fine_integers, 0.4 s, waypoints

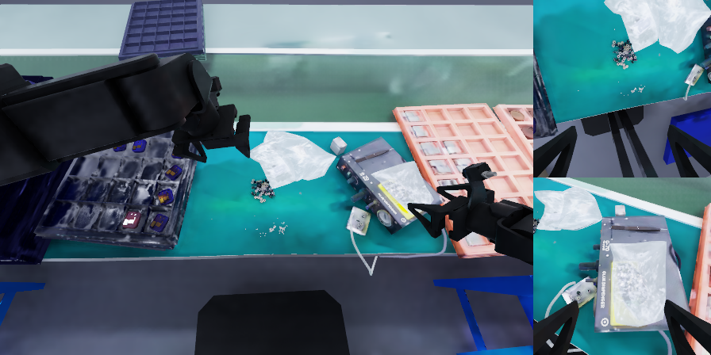R 421 -339 138, 69 33 -64, 42 -91 -1, 85. L 492 88 230, -1 -24 -97, -8 -97 24, 88. Base. Camera 221 22 603, 50 -3 -87, -5 -100 1
42062,-33876,13836,-26268,-5725,-12191,8522,49204,8843,22968,28924,-1244,-64,8834,0,0,0

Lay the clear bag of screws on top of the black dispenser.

42095,-34038,14099,-26268,-5725,-12191,8596,49207,8844,22968,28880,-1190,39,8988,-8,0,5
